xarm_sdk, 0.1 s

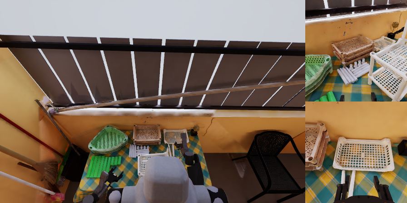R 446 -196 177, 75 5 -67, 5 -100 -1, 52. L 209 308 202, 79 -45 -43, -50 -87 -1, 60. Camera -74 72 1280, 68 -2 -73, -1 -100 2
right.set_servo_cartesian([446.3, -196.0, 177.3, -179.1, -48.3, 2.3])
right.set_gripper_position(629)
left.set_servo_cartesian([208.8, 307.8, 202.0, -178.6, -64.6, -31.2])
left.set_gripper_position(728)

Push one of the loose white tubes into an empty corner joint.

right.set_servo_cartesian([433.2, -183.5, 138.7, -179.4, -44.8, 0.5])
right.set_gripper_position(490)
left.set_servo_cartesian([182.9, 259.7, 174.1, -181.1, -67.9, -31.4])
left.set_gripper_position(650)
